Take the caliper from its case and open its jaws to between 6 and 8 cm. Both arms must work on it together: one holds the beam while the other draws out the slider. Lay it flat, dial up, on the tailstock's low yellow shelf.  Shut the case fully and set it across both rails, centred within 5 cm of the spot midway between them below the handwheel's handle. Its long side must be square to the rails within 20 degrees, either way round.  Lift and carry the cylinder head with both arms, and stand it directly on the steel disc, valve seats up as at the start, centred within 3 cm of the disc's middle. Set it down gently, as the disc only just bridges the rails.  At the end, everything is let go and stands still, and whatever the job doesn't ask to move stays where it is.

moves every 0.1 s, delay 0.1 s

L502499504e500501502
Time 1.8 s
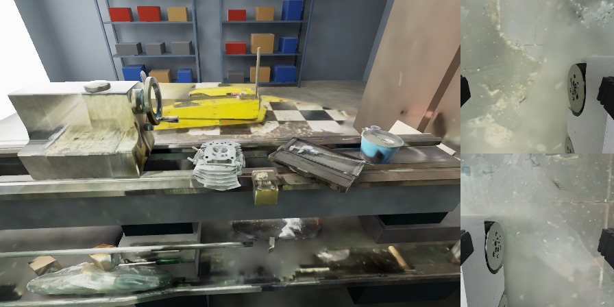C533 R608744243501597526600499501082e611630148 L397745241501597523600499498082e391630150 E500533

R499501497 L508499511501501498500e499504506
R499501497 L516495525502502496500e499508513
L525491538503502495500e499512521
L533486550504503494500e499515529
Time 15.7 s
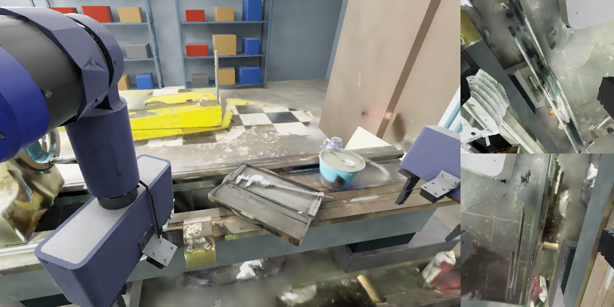C533 R592584320484599494466500594082e665531266 L470582295490599503473500404082e393526290 E500533

B517491495
B517491495
B517492495
B518492494
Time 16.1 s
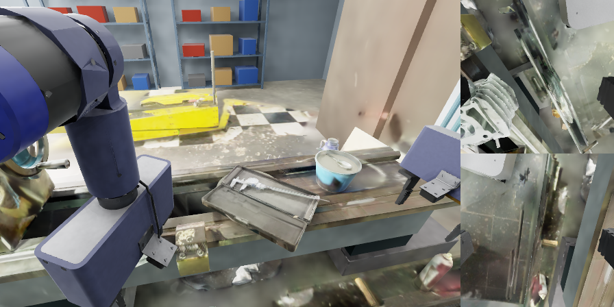C533 R592584320484599494466500594082e665531266 L470582295490599503473500404082e393526290 E500533

B518492494
B518492495
B518492495
B518492495
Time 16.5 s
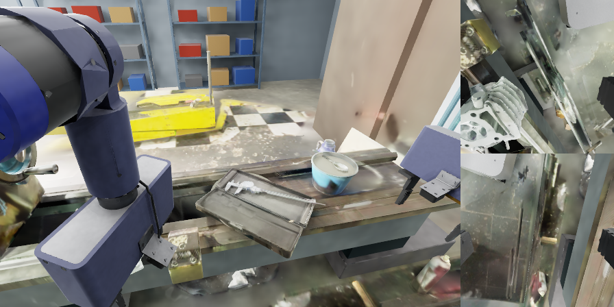C533 R592584320484599494466500594082e665531266 L470582295490599503473500404082e393526290 E500533

B518492495
B518492495
B517492495
B517492494
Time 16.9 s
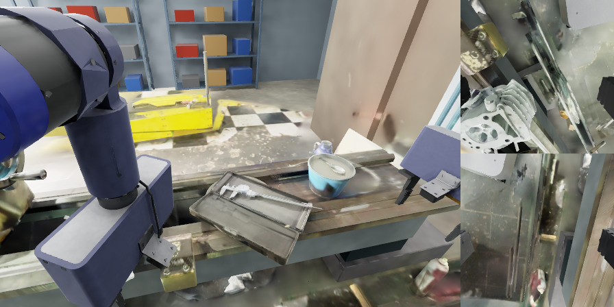C533 R592584320484599494466500594082e665531266 L470582295490599503473500404082e393526290 E500533

B517492494
B518492495
B518491495
B518491495
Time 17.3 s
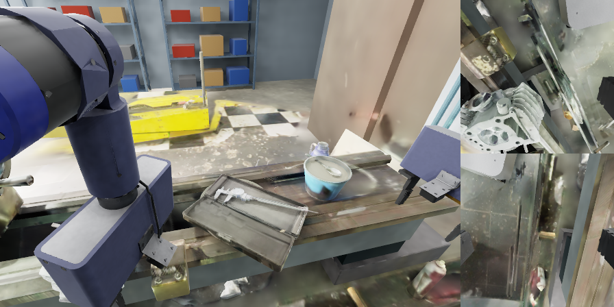C533 R592584320484599494466500594082e665531266 L470582295490599503473500404082e393526290 E500533

B518491495
B518492494
B518492494
B518492495
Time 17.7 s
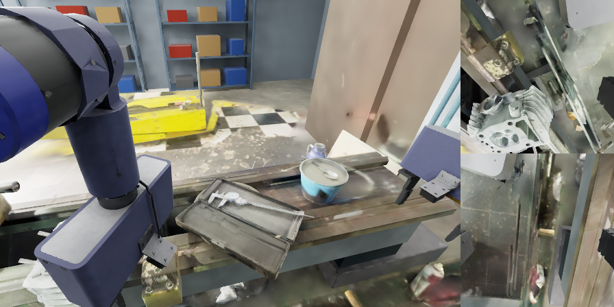C533 R592584320484599494466500594082e665531266 L470582295490599503473500404082e392526290 E500533

B518492495
B518492495
B517492494
B517492494
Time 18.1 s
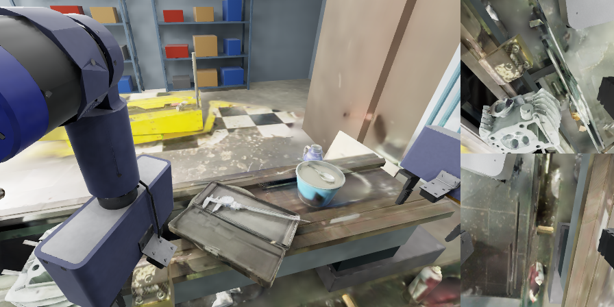C533 R592584320484599494466500594082e665531266 L470582295490599503473500404082e393526290 E500533

B517492495
B518492495
B518492495
B518492495
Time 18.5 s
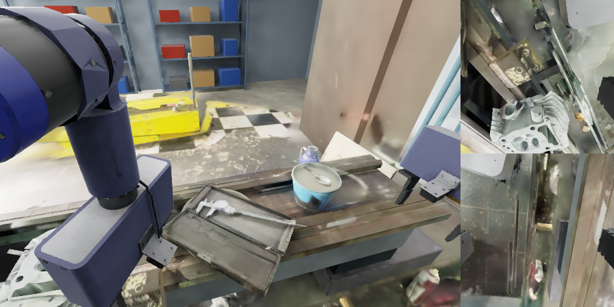C533 R592584320484599494466500594082e665531266 L470582295490599503473500404082e393526290 E500533

B518492495
B518492495
B518492494
B518492494
